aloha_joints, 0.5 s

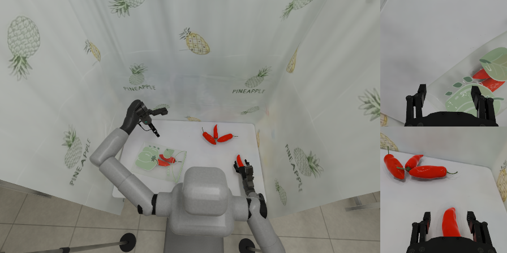R joints -59 28 12 -130 19 -3 -4, 324 -283 76, 96 11 -27, 15 -98 13, 61. L joints -109 52 114 -76 -40 55 -72, 481 297 162, 1 -19 -98, -81 -58 10, 72. Camera -104 46 1236, 51 2 -86, 4 -100 1
[-1.905, 0.910, 1.994, -1.324, -0.692, 0.952, -1.256, 0.99, -1.032, 0.495, 0.208, -2.265, 0.332, -0.053, -0.067, 0.84]

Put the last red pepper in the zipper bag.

[-1.905, 0.910, 1.994, -1.324, -0.692, 0.952, -1.256, 1.00, -1.082, 0.512, 0.273, -2.250, 0.407, -0.074, 0.005, 0.85]
